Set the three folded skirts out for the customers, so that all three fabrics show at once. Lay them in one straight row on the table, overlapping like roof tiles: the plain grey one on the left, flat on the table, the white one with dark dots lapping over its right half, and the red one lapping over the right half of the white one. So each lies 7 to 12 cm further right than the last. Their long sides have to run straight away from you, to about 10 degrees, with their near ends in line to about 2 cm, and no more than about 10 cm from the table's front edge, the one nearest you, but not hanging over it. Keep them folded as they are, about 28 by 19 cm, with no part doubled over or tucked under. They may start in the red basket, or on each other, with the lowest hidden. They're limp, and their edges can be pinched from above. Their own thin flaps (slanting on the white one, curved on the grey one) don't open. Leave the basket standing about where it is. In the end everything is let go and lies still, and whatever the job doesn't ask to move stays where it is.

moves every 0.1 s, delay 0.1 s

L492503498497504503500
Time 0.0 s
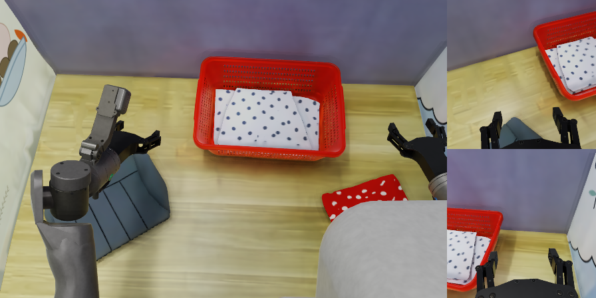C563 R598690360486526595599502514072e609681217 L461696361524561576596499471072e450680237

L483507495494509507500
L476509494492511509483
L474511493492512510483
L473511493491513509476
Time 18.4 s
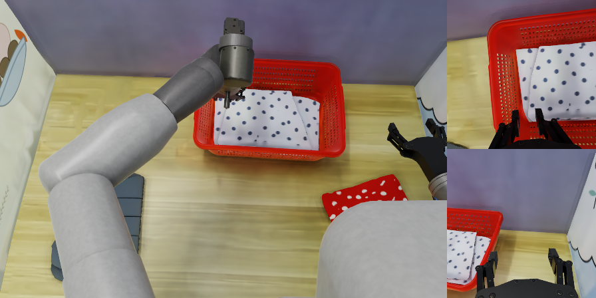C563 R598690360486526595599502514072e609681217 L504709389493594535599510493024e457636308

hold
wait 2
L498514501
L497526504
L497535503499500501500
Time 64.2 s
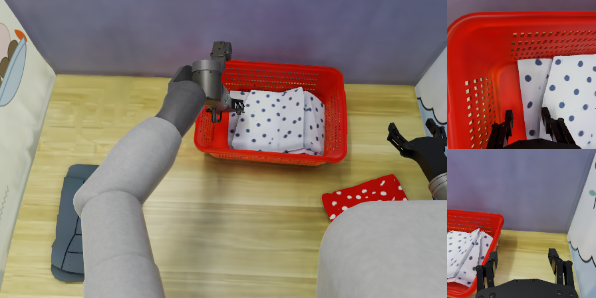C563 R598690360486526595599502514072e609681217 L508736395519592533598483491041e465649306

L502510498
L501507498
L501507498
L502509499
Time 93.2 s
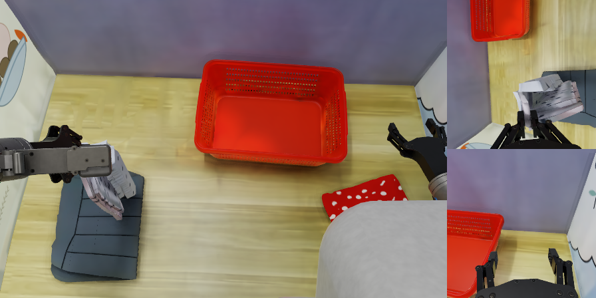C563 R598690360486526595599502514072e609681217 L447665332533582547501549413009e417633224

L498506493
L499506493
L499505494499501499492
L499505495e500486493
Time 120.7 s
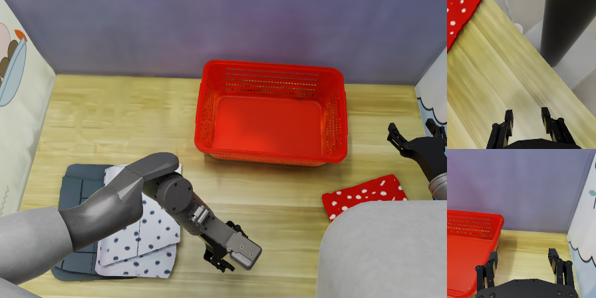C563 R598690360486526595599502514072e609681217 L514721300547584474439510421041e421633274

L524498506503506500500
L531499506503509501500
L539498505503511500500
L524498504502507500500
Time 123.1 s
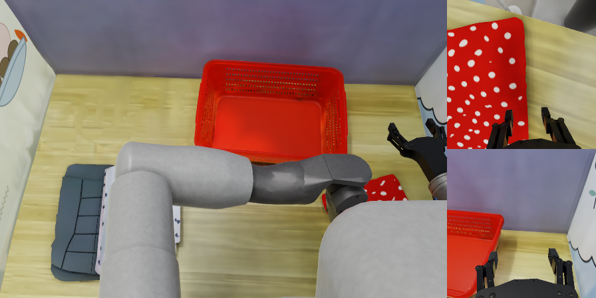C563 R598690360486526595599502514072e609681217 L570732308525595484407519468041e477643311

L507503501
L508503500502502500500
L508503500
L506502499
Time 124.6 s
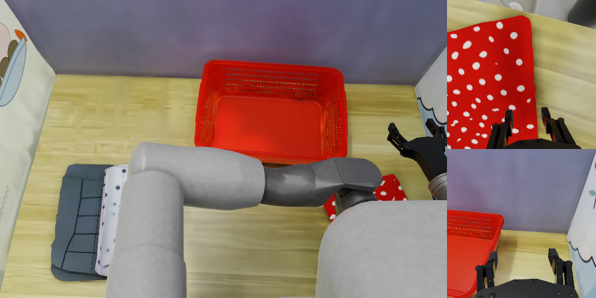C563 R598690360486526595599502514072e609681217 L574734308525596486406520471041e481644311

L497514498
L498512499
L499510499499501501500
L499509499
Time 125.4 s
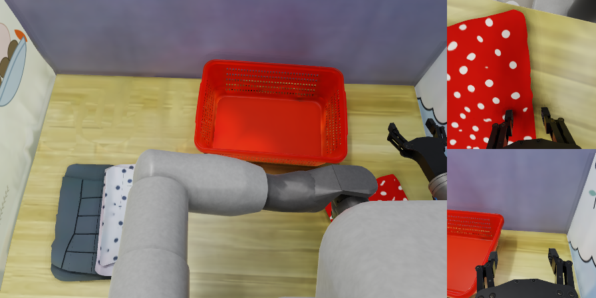C563 R598690360486526595599502514072e609681217 L574741308524596486406519473041e483647310

L499505499
L498505500
L497503500500500500460
L498502500500500500460
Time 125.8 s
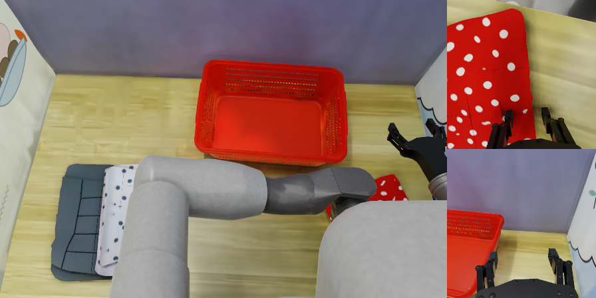C563 R598690360486526595599502514072e609681217 L574742308524596486406520473036e483649309

L497502500500500501471
L497502500500500501489
L497502500500500501491
L498502500500500501491
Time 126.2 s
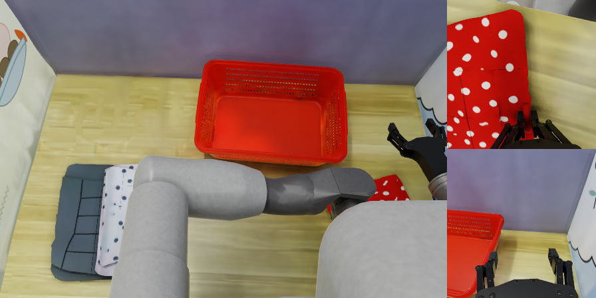C563 R598690360486526595599502514072e609681217 L574742308524596486406520473010e483649308

L498501500500500501491
hold
hold
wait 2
L495489501
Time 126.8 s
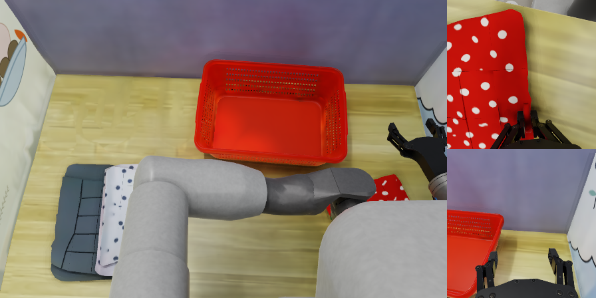C563 R598690360486526595599502514072e609681217 L573743308524596486406519473010e482649309

L491477502
L483468505500502499491
L478464507501503499491
L473469508501504499491
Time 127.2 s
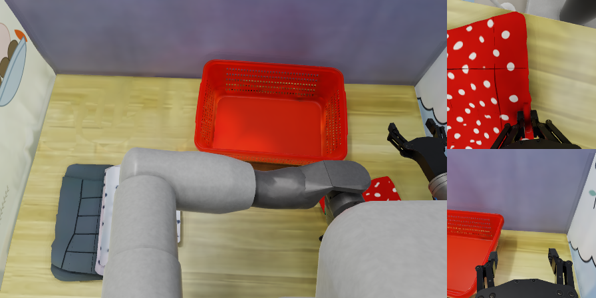C563 R598690360486526595599502514072e609681217 L567735308522596485405517475010e477644310

L473474507500505499491
L472480506500505500491
L471484507500505500491
L469488506500506501491e478476500
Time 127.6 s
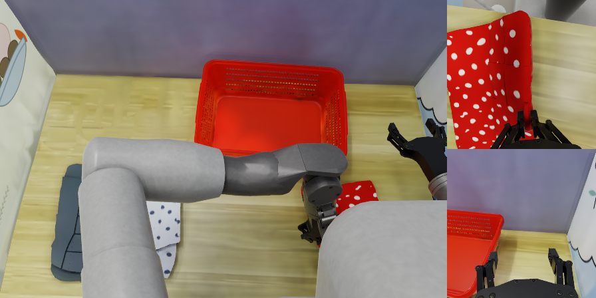C563 R598690360486526595599502514072e609681217 L555727310520597483403516481010e466637310

L468490507500506501491e480475499
L467492507501506501491
L466494507500506502491
L466495506500506502491
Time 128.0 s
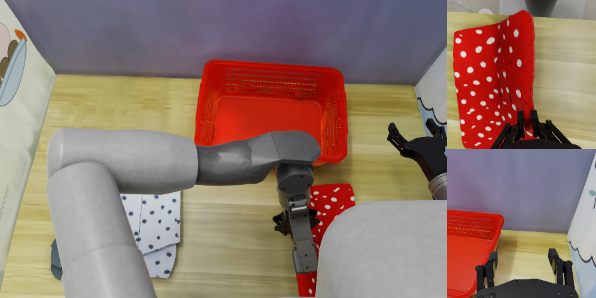C563 R598690360486526595599502514072e609681217 L541724312515597481401513490010e457630309

L466495507501505502491
L465495506500505502492e480482492
L466495505500505501491e482481492
L466494506501504501491
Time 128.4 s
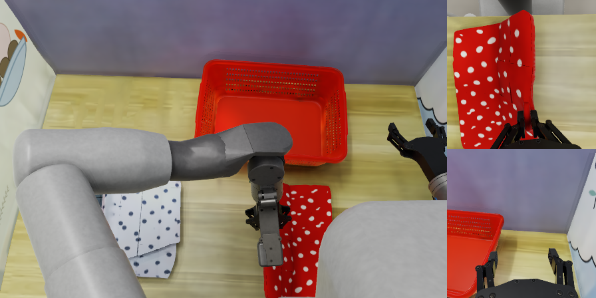C563 R598690360486526595599502514072e609681217 L526723314510597480400510498010e449625306

L465494506501503501491
L466494505500503501491
L466494505500502502491
L466494505500502502491e484486488
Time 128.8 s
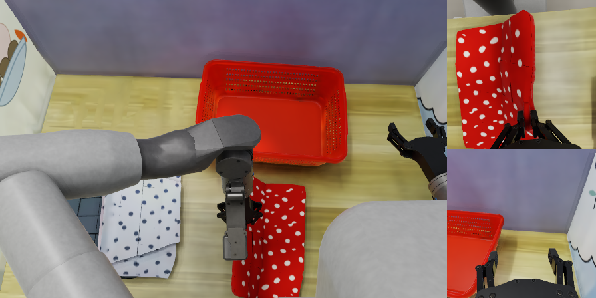C563 R598690360486526595599502514072e609681217 L511722316506598480400507502010e441620301

L466494506e484486487
L466494507501500501491
L466495506501499502491
L468495505
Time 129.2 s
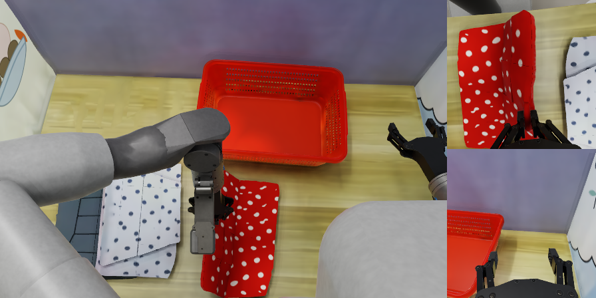C563 R598690360486526595599502514072e609681217 L496720319503598480400503504010e434616296

L467497506500500501491
L466499508
L470500508501499501491
L470502509
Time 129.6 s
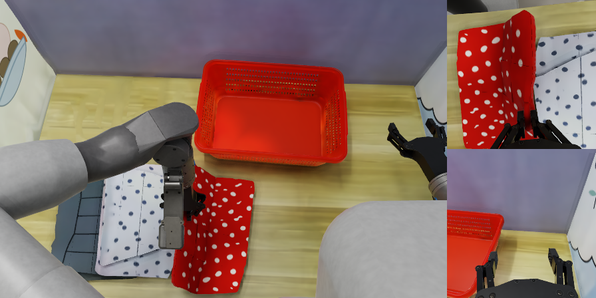C563 R598690360486526595599502514072e609681217 L482720321500598480400501504010e428615290

L469505509500499500491
L475505508
L480509505
L482511505500499499491
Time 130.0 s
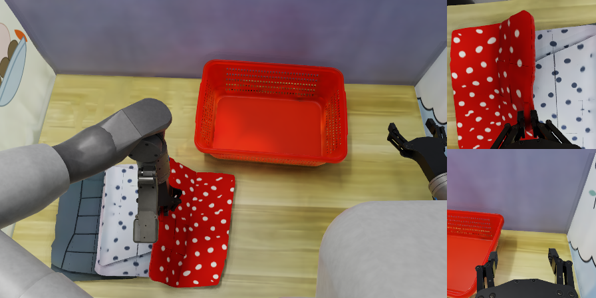C563 R598690360486526595599502514072e609681217 L472722324499598480400499503010e425615286

L483510504
L491505503
L494505502
L495506502
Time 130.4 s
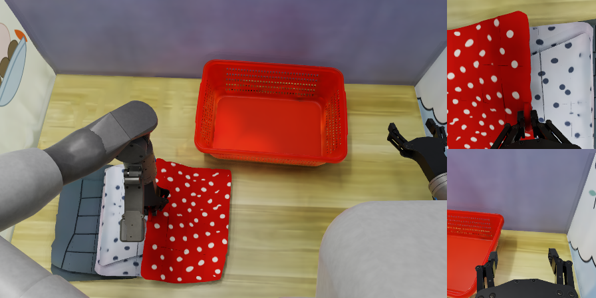C563 R598690360486526595599502514072e609681217 L464726325499598480400499502010e424617285

L494506502
L496504503500499499491
L497503503
L499502502
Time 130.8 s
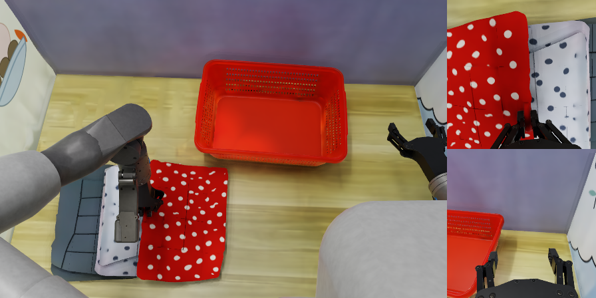C563 R598690360486526595599502514072e609681217 L461729325499598479400499501010e424618285

L500502502
L499503502
L499503502
L501501502
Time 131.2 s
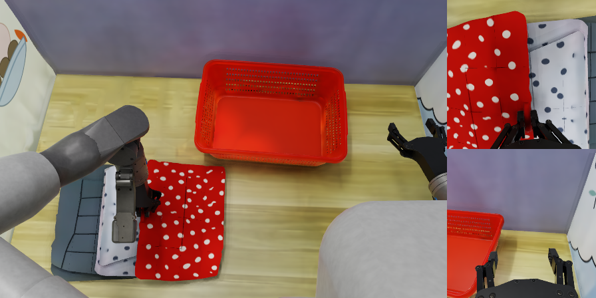C563 R598690360486526595599502514072e609681217 L460730326499598479400499501010e424619285

L502499502e501495502
L503498502e501495502
L502498502
L503498502
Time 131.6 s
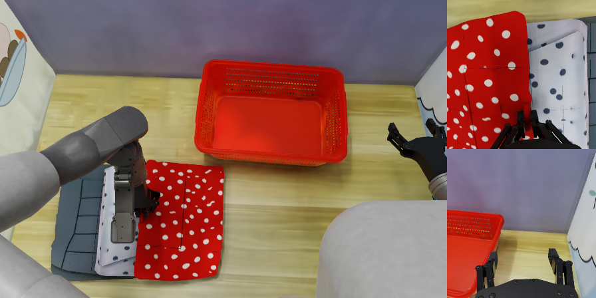C563 R598690360486526595599502514072e609681217 L459731325499598479400499501010e425618285

L503498502
L503499502
L503499502
L502499501
hold
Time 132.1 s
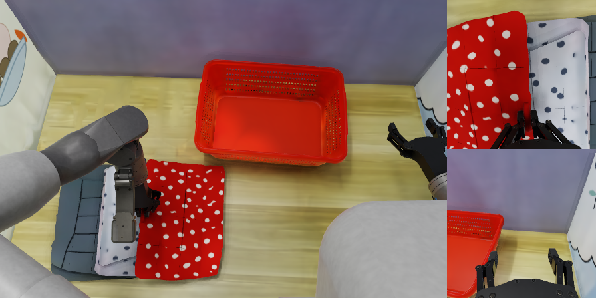C563 R598690360486526595599502514072e609681217 L460731326499598479400500501010e425618285

hold
hold
hold
L500500500500500500515
L500500500500500500515
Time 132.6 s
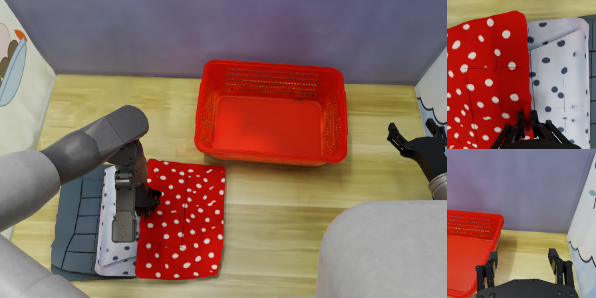C563 R598690360486526595599502514072e609681217 L460731326500598480400500501010e425618285

L500500500500500500513
hold
hold
hold
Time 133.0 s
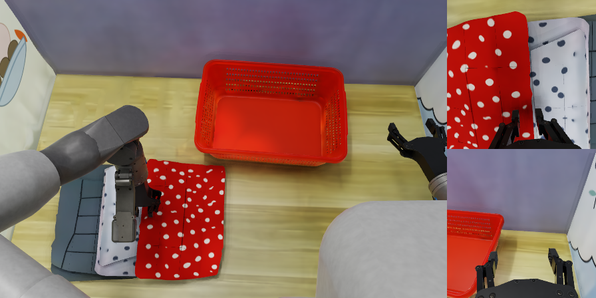C563 R598690360486526595599502514072e609681217 L460731326500598480400500501023e425618285

hold
L498486500
L495471500
L485462501501500500509
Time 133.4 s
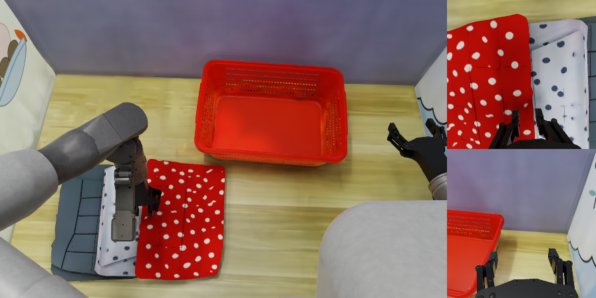C563 R598690360486526595599502514072e609681217 L460727326500598479400500501024e424617284

L479460500501499500509
L470463500501497503516
L464466501501496505511
L462473500501494506515
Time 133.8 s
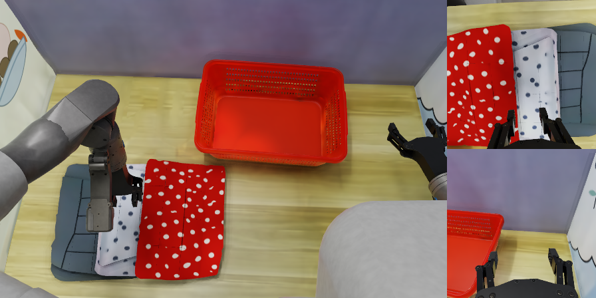C563 R598690360486526595599502514072e609681217 L451711326499598480400498499038e419611276

L464479501501493507510
L469485500500493507506
L473488500500494507508
L477490499500495506508
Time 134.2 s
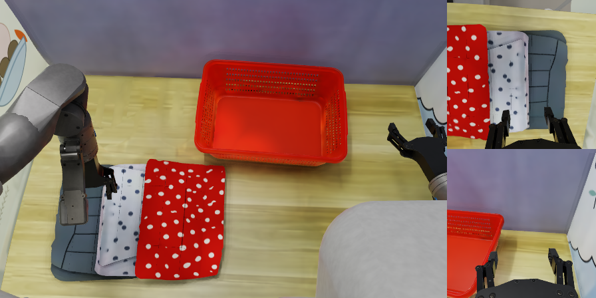C563 R598690360486526595599502514072e609681217 L439703326492598480401490490051e417609270

L481492499500496505505
L484494499500496504500
L487496499500496503500
L490497499500497502500e501493499
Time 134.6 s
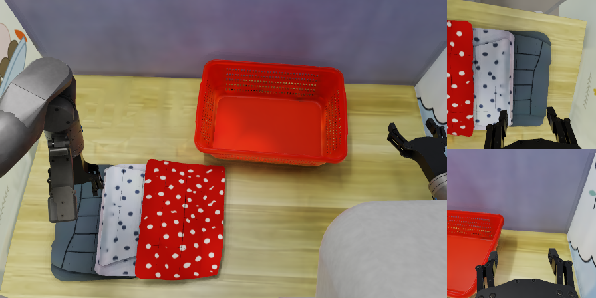C563 R598690360486526595599502514072e609681217 L432700326487597480402484485057e417607269

L491498499e501493500
L491497499500499503500
L492497499500498503500
L493498499
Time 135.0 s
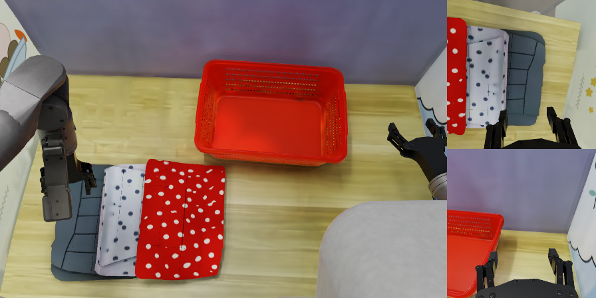C563 R598690360486526595599502514072e609681217 L429699326485597480403482482057e417606268

L492498499500498502500
L493499498
L496500499
L498501499
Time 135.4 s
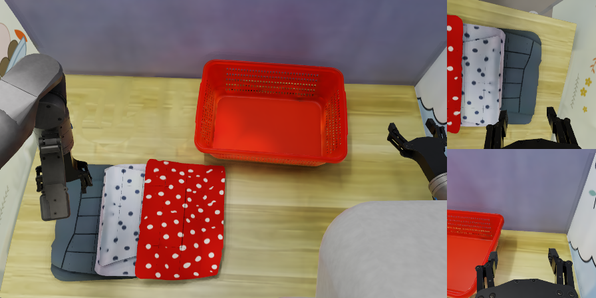C563 R598690360486526595599502514072e609681217 L428698327484597480404480481057e417605268

L498501498
L498501498
L498501498
hold
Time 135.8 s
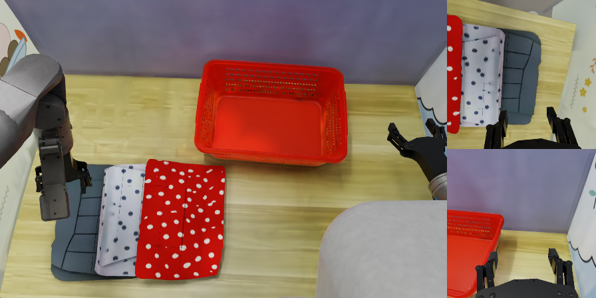C563 R598690360486526595599502514072e609681217 L427698326484597480404480480057e417605268

hold
hold
hold
hold
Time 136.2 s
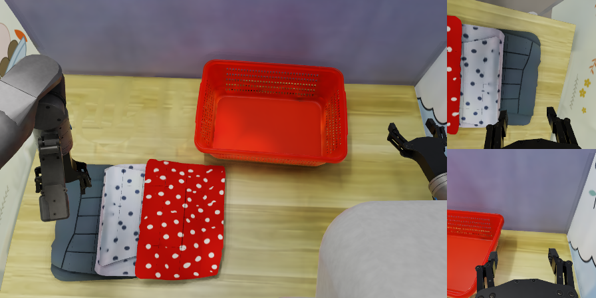C563 R598690360486526595599502514072e609681217 L427698326484597480404480480057e417606268

hold
hold
hold
hold
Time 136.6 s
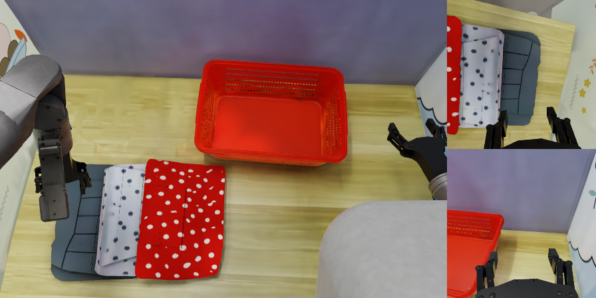C563 R598690360486526595599502514072e609681217 L427698326484597480404480480057e417606268

done
